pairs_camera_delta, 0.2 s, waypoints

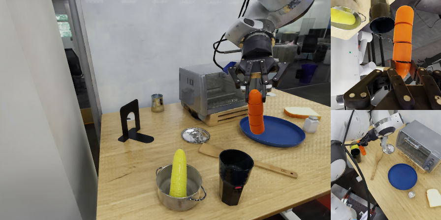R 210 -31 410, -24 87 -42, 88 1 -47, 31. Camera 417, -3 -91 -42

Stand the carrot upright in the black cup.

position x=-24 y=+9 z=-19 rotation rx=-5.1 ry=-6.2 rz=+4.6 grip=-31
